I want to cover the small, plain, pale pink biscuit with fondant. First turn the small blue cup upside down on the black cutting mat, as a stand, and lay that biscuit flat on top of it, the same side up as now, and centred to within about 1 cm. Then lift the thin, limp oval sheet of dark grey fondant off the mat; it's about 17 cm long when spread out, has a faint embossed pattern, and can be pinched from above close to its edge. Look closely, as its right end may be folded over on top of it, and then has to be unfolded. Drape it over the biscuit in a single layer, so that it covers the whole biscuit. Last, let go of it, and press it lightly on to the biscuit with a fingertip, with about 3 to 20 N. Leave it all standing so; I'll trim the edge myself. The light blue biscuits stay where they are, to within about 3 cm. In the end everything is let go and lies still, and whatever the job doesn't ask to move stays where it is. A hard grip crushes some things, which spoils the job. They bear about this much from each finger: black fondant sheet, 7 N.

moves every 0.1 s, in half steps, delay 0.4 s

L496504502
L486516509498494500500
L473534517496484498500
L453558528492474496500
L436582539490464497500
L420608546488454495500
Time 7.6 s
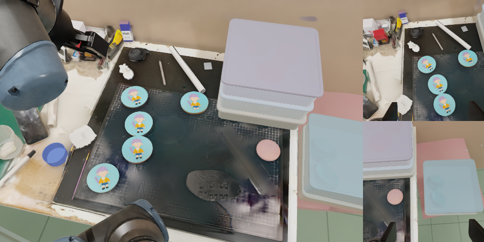C558 R603619321511590543597499477088 L451613360508587548597504476087

L406630549486444497500
L396650550486434497500
L390668544486426497500
L390682536488420497500
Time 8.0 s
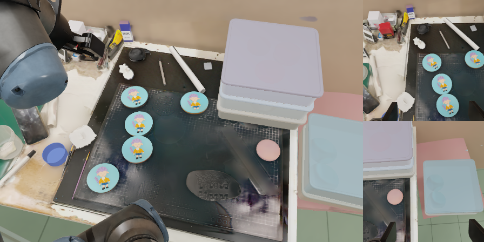C558 R603619321511590543597499477088 L445620363504589546599502487087

L391694526490414499500
L394700512492412500500
L402700497494408502500
L409698483498408504500
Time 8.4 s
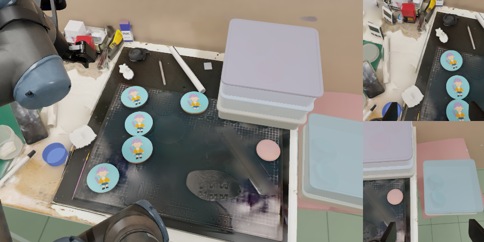C558 R603619321511590543597499477088 L432639369493592540599501515087

L418690468500408506500
L429678454505410510500
L439664441507414512500
L450648433509418512500
